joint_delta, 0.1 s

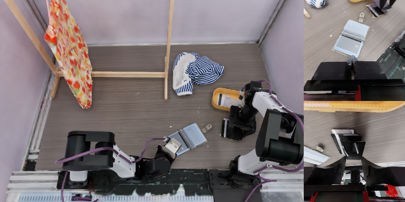R joints -13 87 47 -50 -1 2, 192 -343 39, 0 2 -100, -25 -97 -2, 53. L joints -88 106 30 43 -40 -24, 110 -68 19, 66 -63 -42, -67 -74 5, 0. Camera -172 0 960, 50 2 -87, 0 -100 -3

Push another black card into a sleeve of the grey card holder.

R504495523483505504496 L502505500469511498500
